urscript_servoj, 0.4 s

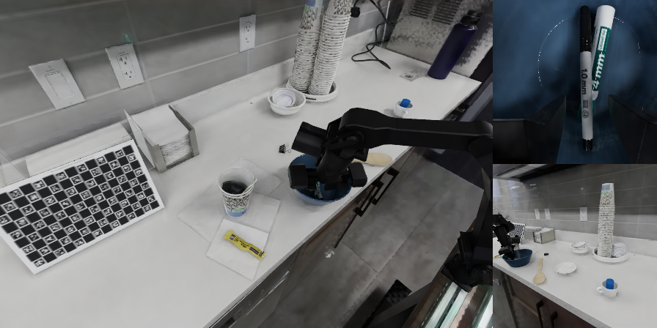R joints 29 114 101 -73 11 64, 366 161 51, 17 -13 -98, -58 -81 1, 38. Camera 177 579 575, 53 -44 -73, -62 -78 2
servoj([0.4988, 1.9866, 1.7697, -1.2684, 0.2003, 1.1133])
rq_move(142)

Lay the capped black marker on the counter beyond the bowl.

servoj([0.4942, 1.9943, 1.7355, -1.2315, 0.2032, 1.1032])
rq_move(255)
